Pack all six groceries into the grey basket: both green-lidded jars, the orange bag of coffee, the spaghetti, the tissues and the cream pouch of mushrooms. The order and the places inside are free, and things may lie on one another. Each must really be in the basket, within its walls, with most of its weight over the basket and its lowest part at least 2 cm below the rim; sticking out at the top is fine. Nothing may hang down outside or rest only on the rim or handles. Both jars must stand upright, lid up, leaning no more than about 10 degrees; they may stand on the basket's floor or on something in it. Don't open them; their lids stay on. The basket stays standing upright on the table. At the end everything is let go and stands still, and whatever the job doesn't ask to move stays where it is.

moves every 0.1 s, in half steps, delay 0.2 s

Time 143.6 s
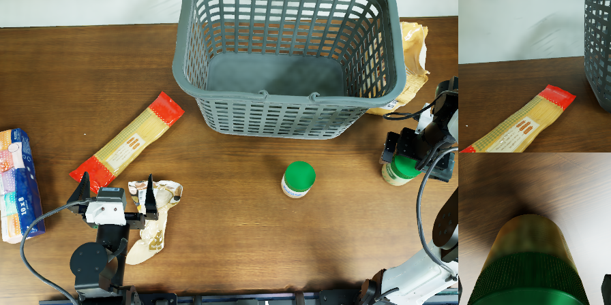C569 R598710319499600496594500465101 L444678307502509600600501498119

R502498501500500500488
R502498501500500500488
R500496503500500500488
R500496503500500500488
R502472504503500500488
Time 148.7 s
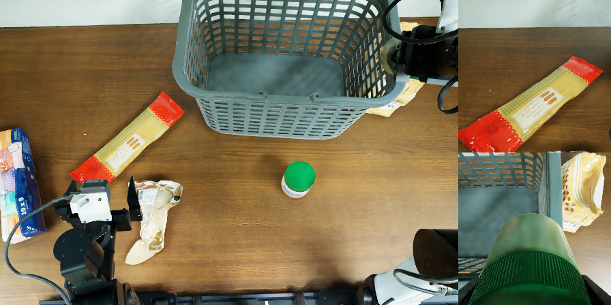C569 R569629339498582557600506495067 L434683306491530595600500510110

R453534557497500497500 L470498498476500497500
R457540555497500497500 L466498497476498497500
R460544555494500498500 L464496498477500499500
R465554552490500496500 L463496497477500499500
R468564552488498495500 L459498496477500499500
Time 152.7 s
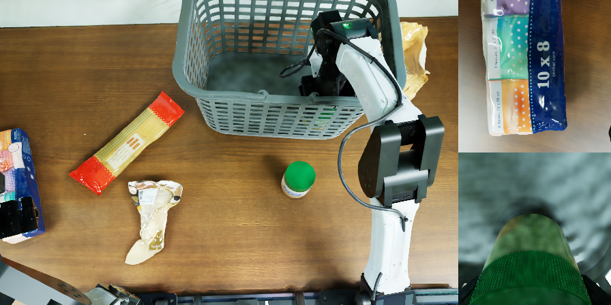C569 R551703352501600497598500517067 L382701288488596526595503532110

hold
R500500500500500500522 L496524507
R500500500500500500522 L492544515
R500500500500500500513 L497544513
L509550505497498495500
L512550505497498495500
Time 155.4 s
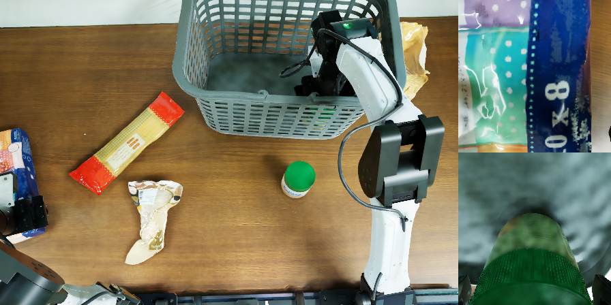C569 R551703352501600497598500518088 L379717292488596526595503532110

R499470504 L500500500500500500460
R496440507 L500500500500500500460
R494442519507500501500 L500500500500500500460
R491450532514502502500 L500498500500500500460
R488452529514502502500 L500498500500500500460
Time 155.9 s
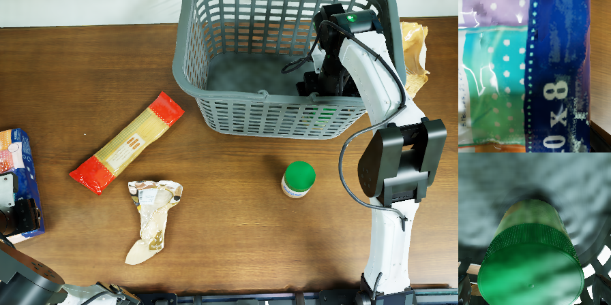C569 R551696351501600497598500518088 L379717292488596526595503533072

R485442535517502504500 L500498500500500500460
R486438538524502505500 L500498500500500500460
R486440538527502508500
R489448528523502507500
R484424521530500508500
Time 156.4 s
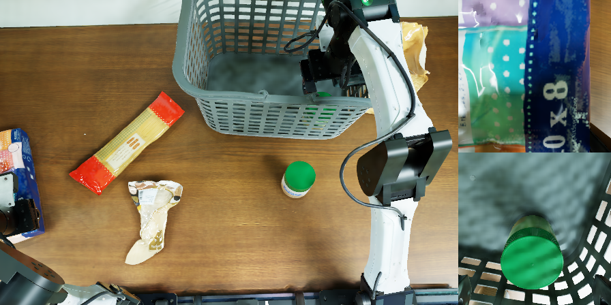C569 R550683357498600509598500517088 L379717292488596526595503533070

R481402513535498509500
R482388503535498509500
R479378484537496509500 L502472501
R473372476539494510500 L505446504502502501490
R468370461537492509500 L514408520505508504490
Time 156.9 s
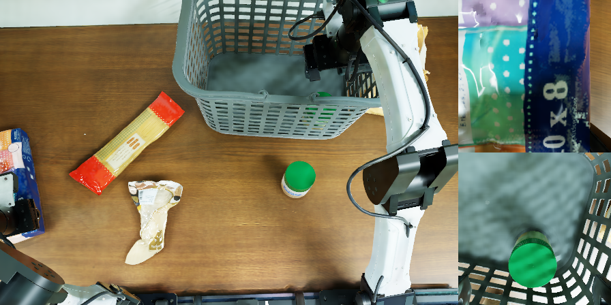C569 R550672360496597524598500517088 L379717292488596526595503533070

R466372457537490509500 L517378539512516511490
R469392457533490508500 L521358561520522517490
R473408461530492505500 L529350573525526520490
R478444473519494503500 L539368571525526517490
R483472486509496502500 L538388565525524514490
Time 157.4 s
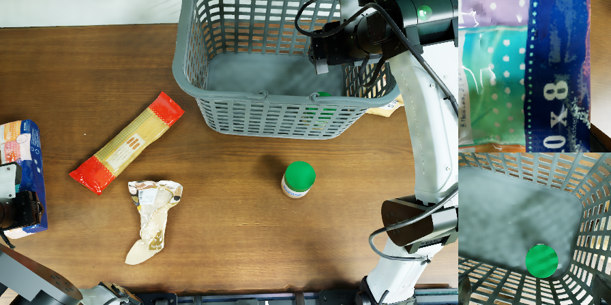C569 R546645354489586550598500522088 L388703294494597523597501525070

R490494496 L539400558523522510490
R490500499 L526420546520514507490
R490500499 L530416548522514508490
R490500499 L537410548522516508490
R490500499 L548400555525520508490
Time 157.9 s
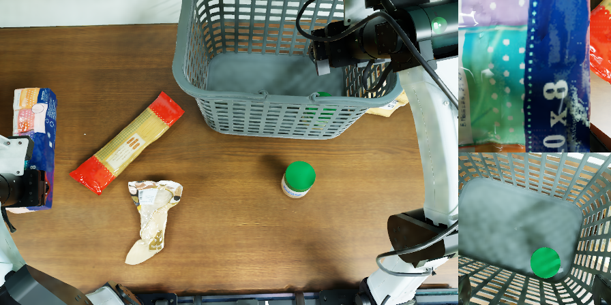C569 R545640352487583555597500523088 L396689303493595529599504510070

R493500499 L530412545525516508490
L533414545525516508490
L544414544523518507490
L553408549523520507490
L540414540523516507490
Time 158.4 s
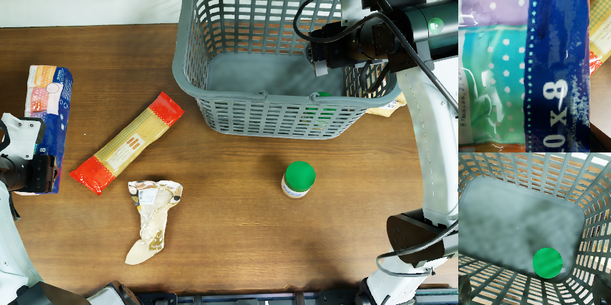C569 R543640352486583554597500524088 L404679310495594535600506498070

L531422535522512506490
L530430529520510504490
L530432529520512504490
L526434525520510504490
L520438523519508503490
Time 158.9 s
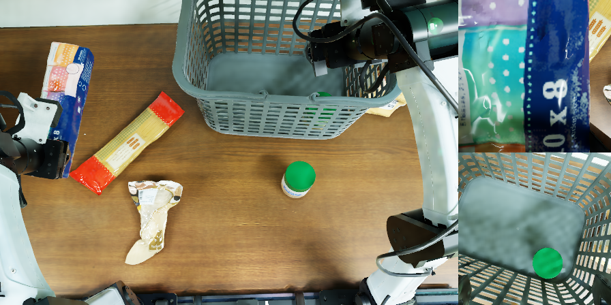C569 R543640352486583554597500524088 L412671316497592539599509488070

L517442520519506503490
L515444519519506503490
L517446517517506502490
L517444517517506502490
L517446517517506502490
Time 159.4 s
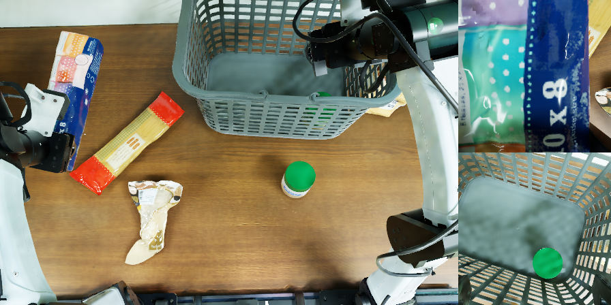C569 R543640352486583554597500524088 L416668318497591542598510484069

L512452516516504503490
L508456512514504502490
L505458510514502502490
L502458510514502502490
L502460510514502502490
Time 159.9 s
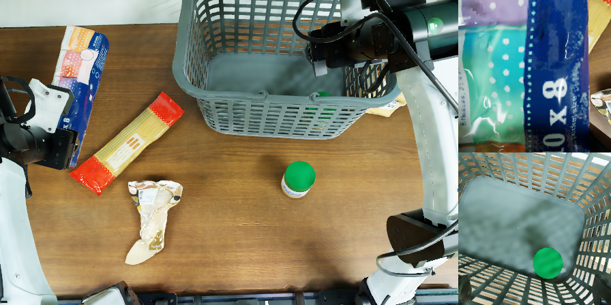C569 R543640352486583554597500524088 L418666319498590543598511481069

L502460510514502502490
L503466508513502501490
L505476504510502501490
L503486503506502500490
L502494501
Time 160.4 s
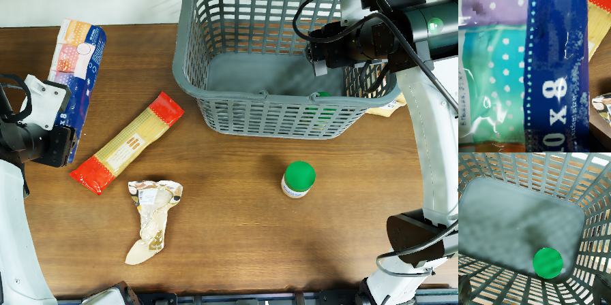C569 R543640352486583554597500524088 L418662320497588547597513481069

hold
hold
hold
hold
R498496472499508502516 L519482514503508503490
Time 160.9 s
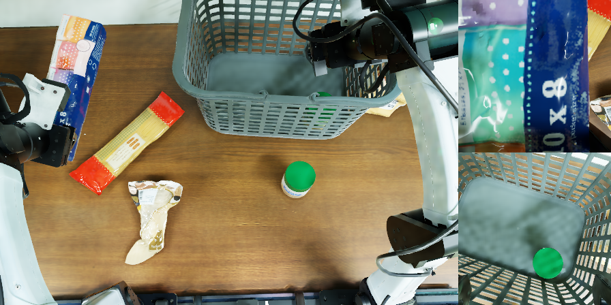C569 R543640352486583555597500524088 L418661320498588548597513481069

R496492444496516502516 L541464526507514504490
R496486444496518502508 L544464525506516502490
R501488438496522502500 L548470524503516503490
R504500435493528502500 L551472526500516503490
R503508423489530501500 L559468536502520504490
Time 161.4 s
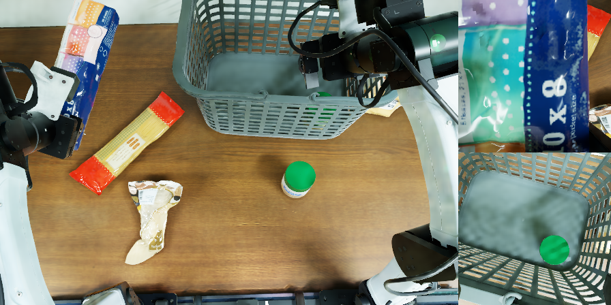C569 R541638344487583554598502520104 L424654324500584554595516474069

R507504450494524500500 L536486526500510503490
R508510454494526500500 L536490523499510504490
R506524444492530501500 L543486527499512504490
R502530430489532501500 L556474536500516506490
R505520451493526499500 L536488526499510504490
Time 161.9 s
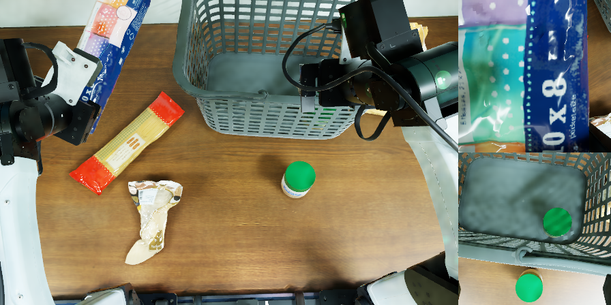C569 R541638331492585552600504508104 L434646329506581558591520464069

R509528460494528500500 L536492526499510507490
R506546457492530501500 L543490530499512507490
R502558449489534501500 L559482538502516507490
R502538470494528500500 L537494527499510507490
R503542476496530502500 L537498527498510509490
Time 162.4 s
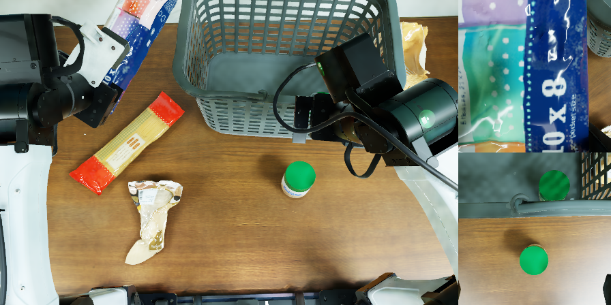C569 R539645317499589546600504493104 L447637335513578562584524452069

R501554474493530502500 L545496531499512510490
R500568463490532502500 L562488541504518511490
R503548479494526500500 L540500530501512511490
R501548480494526500500 L540504530501512511490
R500558482494528500500 L548504534502514513490
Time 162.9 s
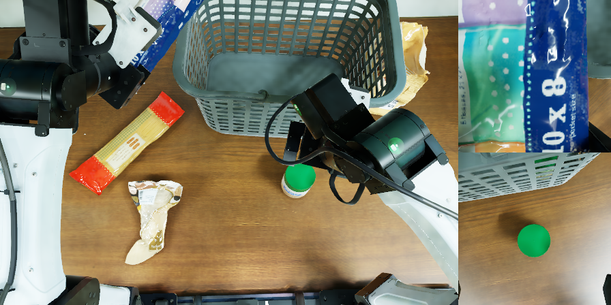C569 R538655309504591541598505479104 L458631340518575564578528444069

R498572472490530499500 L567500542504520514490
R502552483493524499500 L545508534501514511490
R502552489494526500500 L544514535499514513490
R499562492494528500500 L549516538501516514490
R499578486490530499500 L570514545505522515490
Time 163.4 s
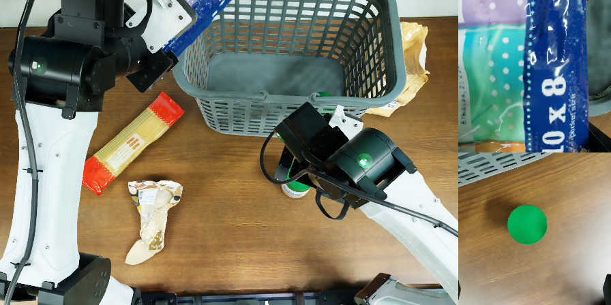C569 R537667303509594534593504465104 L470627346525572565569534436069

R501556490491522498500 L549522532501514514490
R500556500490522496500 L548530536501514514490
R495566512489522498500 L551532545504516514490
R495584514483524498500 L566536552505522515490
R500584516481524497500 L569552555504524517490
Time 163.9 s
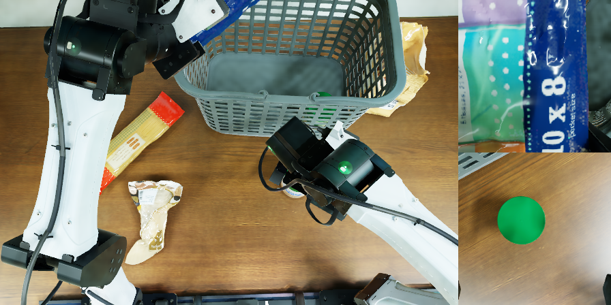C569 R536678302511595530587506450104 L482627352530570565558540429069

R504574520481524497500 L568562556503524518490
R504568522481522497500 L565568554503526518490
R505550515486516498500 L559574551501526517490
R506534505489510498500 L554582547498526517490
R506520500491506498500 L551586545498524517490
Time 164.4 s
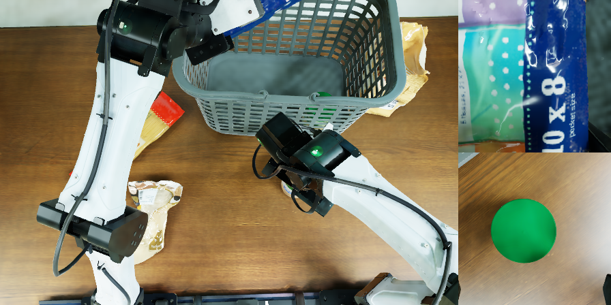C569 R535691306514597522579502439104 L495634362535570562543547423069

R507518501493504496500 L539566531497518513490
R507516501493504496500 L533572526494516513490
R509516502493504496500 L530580526492518515490
R507514501494502495500 L533596529491518516490
R504508501 L528582522492514512490
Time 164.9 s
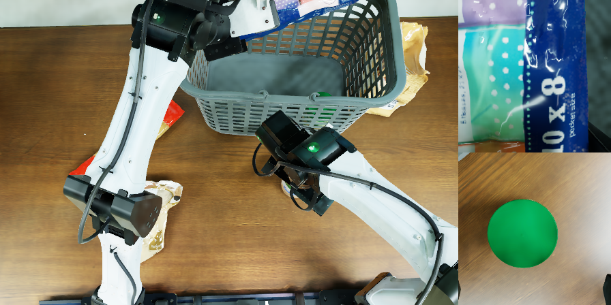C569 R535693306514597519578501437104 L502645369537573558529550419069

L525586520491514513490
L521594516490512515490
L523616520486514517490
L518606513484510515490
L512616511483508517490
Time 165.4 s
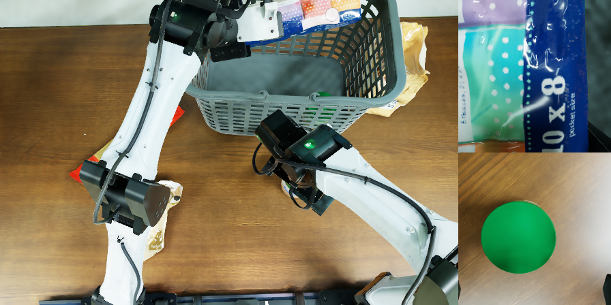C569 R535695306515597517577499437104 L505655373537576554519551416069

R500496503 L506614511483508517490
R500496503 L504622511483506517490
R499496504 L502608507484504515490
R500496503 L495614506481502515490
R500496503 L488616508483500517490
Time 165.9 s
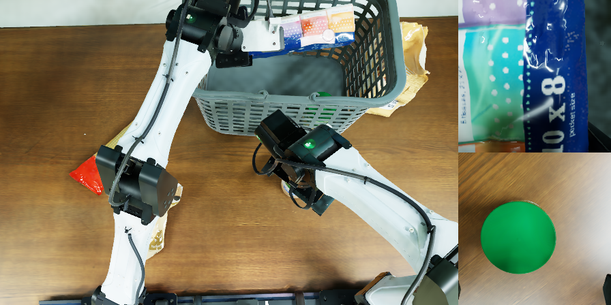C569 R535695306515597517577499437104 L507669376534581547511547412069

R500496503 L484630510481500518490
R500496503 L478638507480498520490
L475634505479498518490
L476618503481496515490
L477600502485496514490
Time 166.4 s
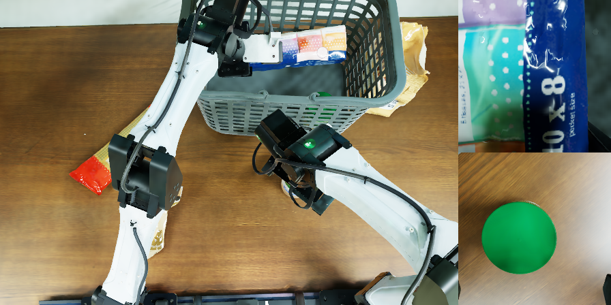C569 R535695306515597517577499437104 L507684378530586541507541409069

L477588502487496512490
L476582500487496512490
L477582499487496512490
L477578499488496511490
L479572500488496511490
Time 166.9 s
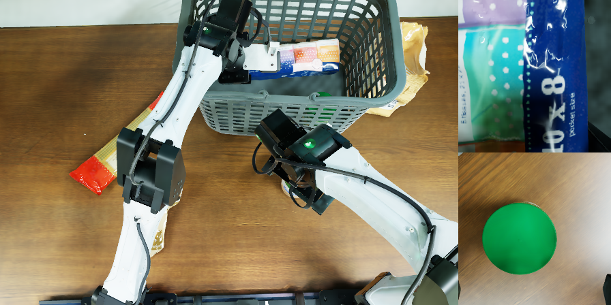C569 R535694306516597517577499437104 L506693378527589538505538407069

L479574497488496511490
L479574497488496511490
L479568497489496509490
L480562496489496509490
L478562494486496509490
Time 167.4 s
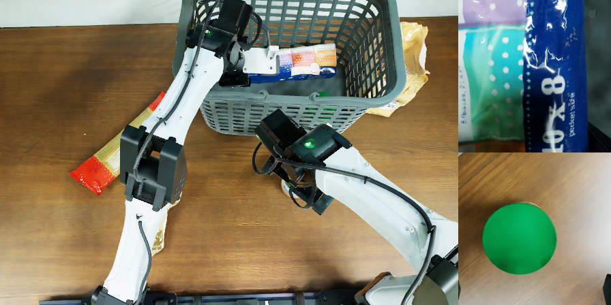C569 R535694306516597517577499437104 L506697379526589537505537407069

L480560493488498508490
L478556494489498509490
L480548496491498508490
L481546494491496508490
L484544494491496508490
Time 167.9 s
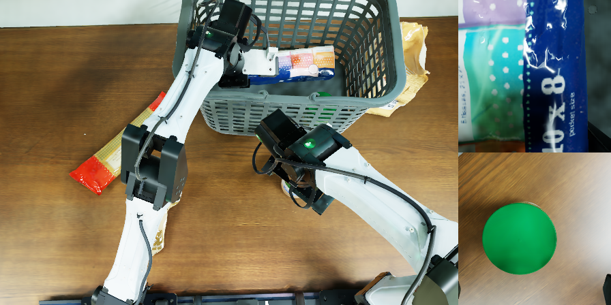C569 R535694306516597517577499437104 L506699379526590536505536407069

L488534492492498506490
L492520493495498503490
L495508496
hold
hold
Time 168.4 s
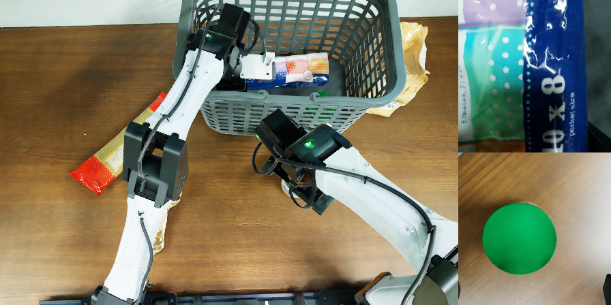C569 R535694306516597517577499437104 L504705379523592533505532406069

hold
R501526514 L498500499500500500522
R505546525499500502500 L498500499500500500522
R507550519 L498498499502500501518
R513566501490498496500 L500492503
R510566495490498496500 L500490503
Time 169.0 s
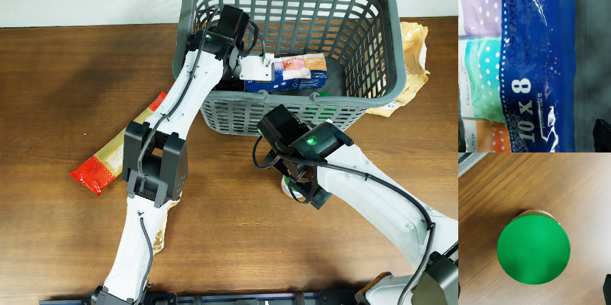C569 R535696311514597521577503436104 L503706378522592531506531405089

R511566494490498496500 L500490503
R511560491488498495500 L502490501
R511554488490498496500 L502490501
R509550487490498496500 L502490501
R508546485489498498500 L502488501
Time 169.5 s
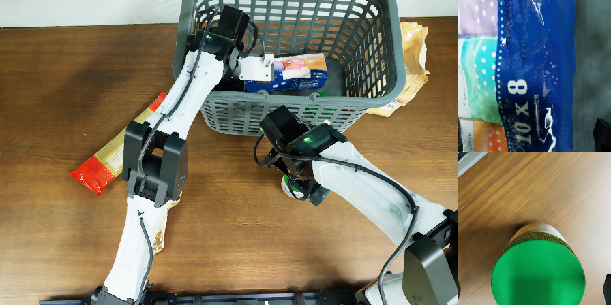C569 R536703313514597520577503436104 L503707378522592532506531405089

R508546485489498498500 L503488500
R508546485490498499500 L503488500
R507546482490498499500 L503488500
R506542481489498498500 L502490501
R504536480489498498500 L500494500
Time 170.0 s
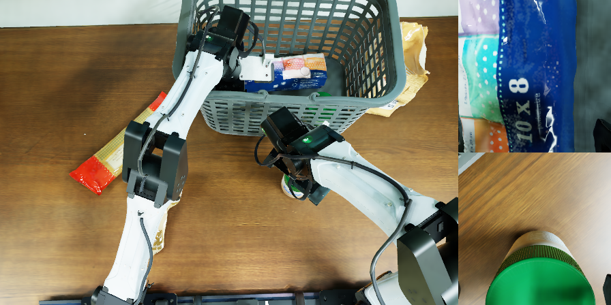C569 R537707315514597521577503436104 L503706378522592532506532405089

R503530481490498499500
R503528481490498499500
R503528481490498499500
R503528481490500499500
R503522484493500499500
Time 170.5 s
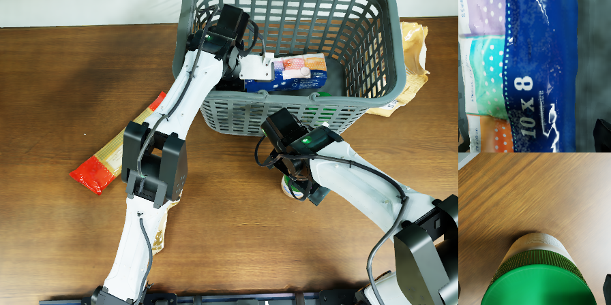C569 R537709314514597520577501436104 L503705379522592533506532406089

R501512490
R498506496
hold
hold
hold
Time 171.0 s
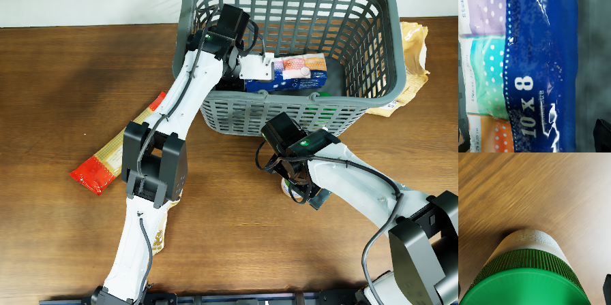C569 R538712312515598516577499436104 L503705379522592533506532406089

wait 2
R500500500500500500494 L498472493
R500498500500500500494 L493444486
R500498500500500500488 L497436492503498497500
R500498500500500500488 L504412501511494491500
R500498500500500500488 L505406497509488489500
R500498500500500500488 L508404491506484487500
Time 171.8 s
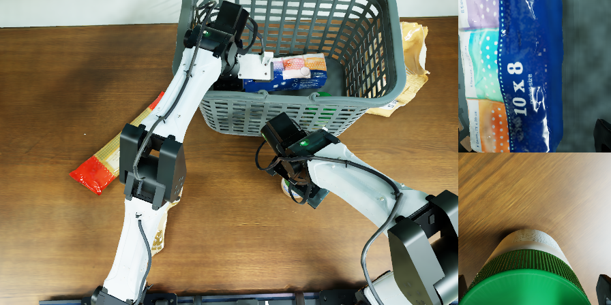C569 R538712312515598516577499436092 L502700376521593531505530405089

R500498500500500500488 L511402494507476480500
R500498500500500500488 L512402495507470474500
R500498500500500500488 L514420493504472477500
R500498500500500500488 L518426492502468473500
R500498500500500500488 L521428492501466469500
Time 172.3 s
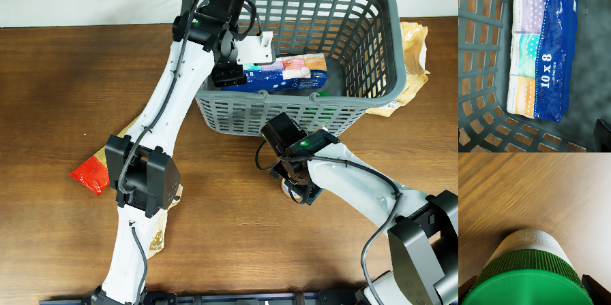C569 R538712312515598516577499436069 L501682374524589538518535408089

R498472499502500501488 L522426490499462465500
R495446496503500500494 L523424488499460462500
R489408485509498502494 L523422486499458462500
R476374487522496508494 L524418481499458462500
R473392500525496511504 L524420473497458460500
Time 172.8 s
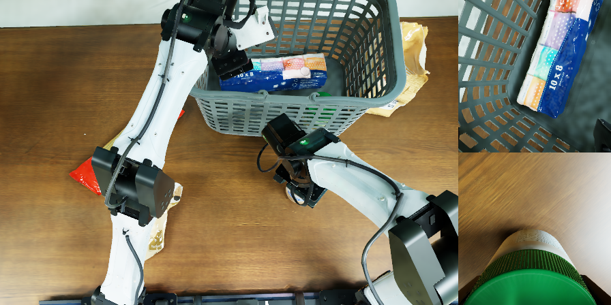C569 R540710309518598511577493437066 L502668373529584546543531415089

R481432515522500508500 L522422466496456462500
R493468518513502503500 L520428456495456464500
R497478513510502501500 L517442454492456467500
R497478513510502501500 L512470471493466475500
R497478513510502501500 L508482478492468479500
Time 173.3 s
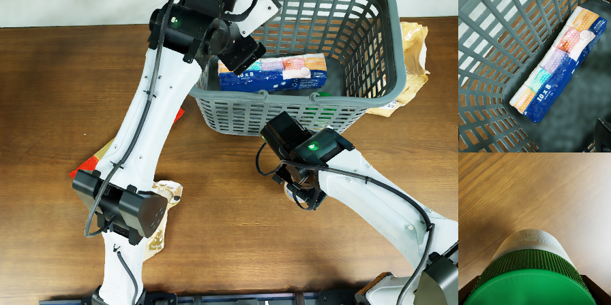C569 R537698307514598517579499439066 L505650365535577554567520429089

R495478512509502502500 L506490481492472482500
R496482510509502502500 L508490478490474484500
R498488506506500502500 L509488481493478486500
R497492503 L508488485495480488500
L506496487495482490500
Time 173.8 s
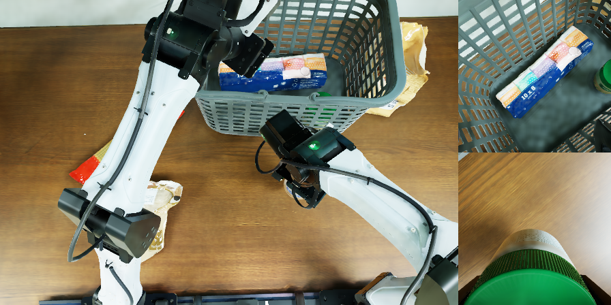C569 R536696308514597520579501438066 L506643359535574558580509440089

L505500488494484492500
L505502488495486493500
L506502490495486493500
L506500490495486493500
L507500495497488495500
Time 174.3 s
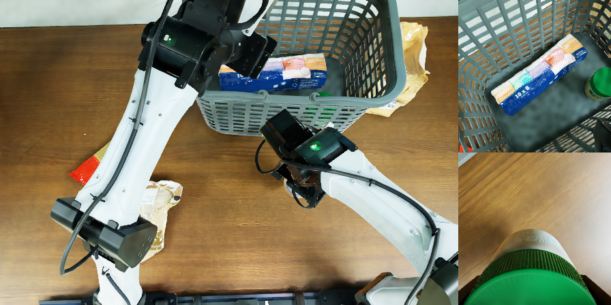C569 R536696308514597521579502438066 L506640356535572560585503447089

L504506498497492497500
L504510501497494500500
L504512501
L506512502
L506512502
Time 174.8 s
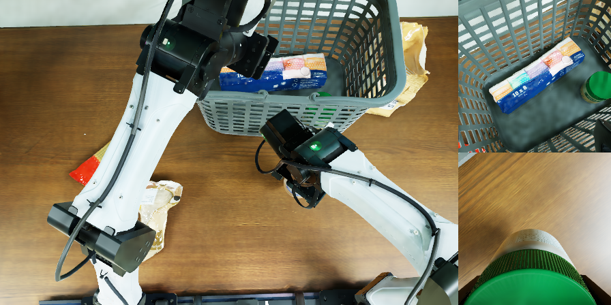C569 R536696308514597521579502438066 L506638355535571561587501450089

L506512502
L503512503
L502512504
L503512503
L503512503
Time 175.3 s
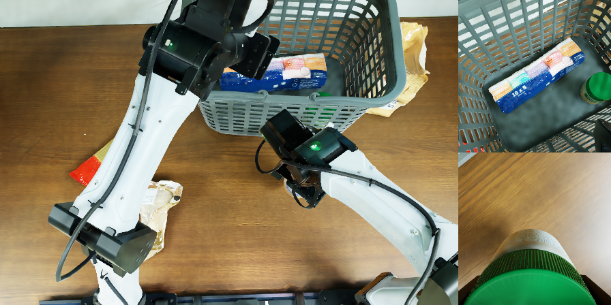C569 R536696308514597521579502438066 L507638354534571561587500452090

L503510503
L503510503
L502510504
L502510504
L502508504
L502504501
hold
L500496500
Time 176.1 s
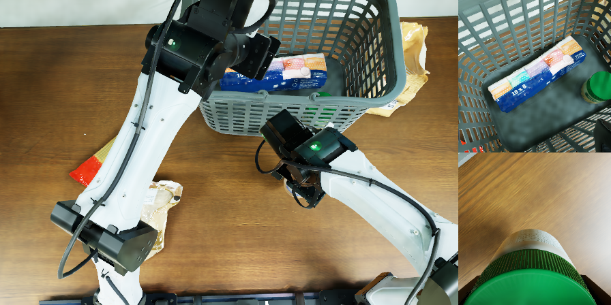C569 R536696308514597521579502438066 L507640355533572561588500452089

L500494500
L500496500
L500496500
L500496500
L500496500
L500496500
L500496500
R498474487504498501500 L473492485498502499529
R498446475507494501500 L448488471497504500529
R496442478510494504500 L445482465497506500514
R496434489514496505500 L432466459501508498500
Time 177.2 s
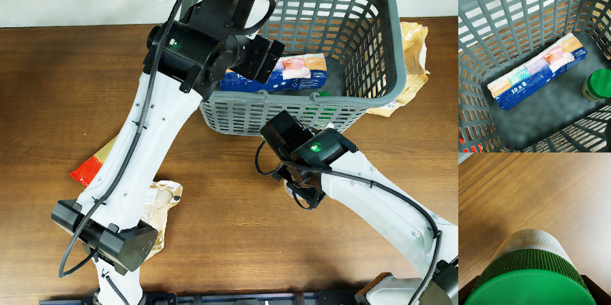C569 R536694306514597521580502439066 L506642354532574559588500452111

R501434490513496501500 L427468450501510498500
R502424489514494499500 L422478443497512500500
R503446500514496499500 L446482458500510500500
R505444507514496499500 L450490459500512500500
R508440507511494496500 L443500456497512500500
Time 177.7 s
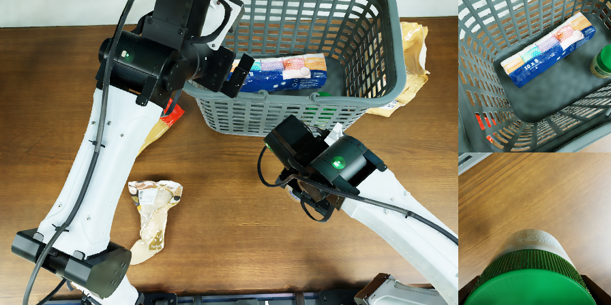C569 R535678302508596528583509445066 L492639347532576557587500450118

R506422508513490498500 L427500450497512500500
R504444511513492498500 L448492460498510499500
R505444515513492498500 L453498459498512499500
R508440515511490496500 L447514457497514500500
R506424521515488498500 L432526454496514502500
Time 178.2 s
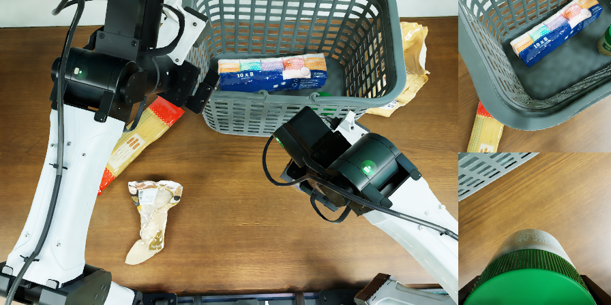C569 R535665302505593536585515450066 L480640341533577554585500448118

R507450519511492496500 L453512462498512499500
R509454526511490494500 L461518466500514500500
R511448530509490492500 L457532468498514499500
R507432541512488495500 L443544468497512500500
R507460535508492494500 L462524480501512498500
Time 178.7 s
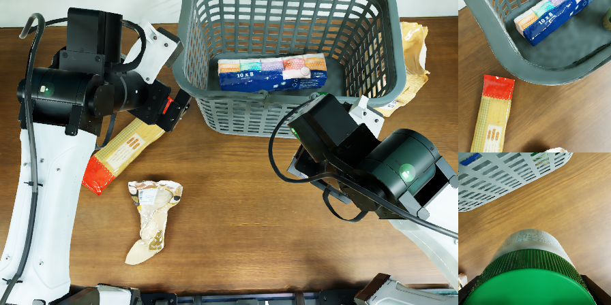C569 R535650303499590544588521459066 L468646334533580549583499445118

R504468541507490492500 L468526482503514500500
R503464551508488491500 L463534484503514500500
R501450562511486494500 L450548481502512501500
R500472545505488494500 L468530485503510500500
R498482554504486493500 L471530485503512500500
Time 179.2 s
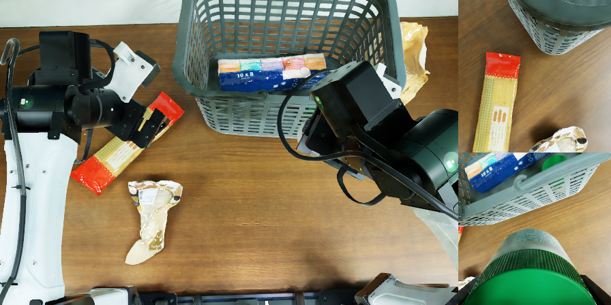C569 R536636310495585553591526467066 L457656331533583545582498443118

R496486568502484494500 L465536485506512500500
R496480584505482494500 L452552485503510500500
R494494561501486493500 L469534486503510500500
R493504566501484493500 L471534488503512500500
R493510578501484496500 L467542490504512498500
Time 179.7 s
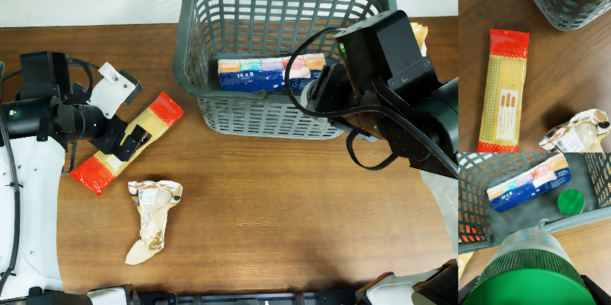C569 R536628320491581558593528475066 L449666329532585542581499441118

R495512597502484494500 L454560486501510498500
R491518574500486494500 L472542489501510498500
R489530573497484495500 L474546490501510498500
R491536577497484497500 L468554491501510498500
R494544595498482496500 L455570485498510499500
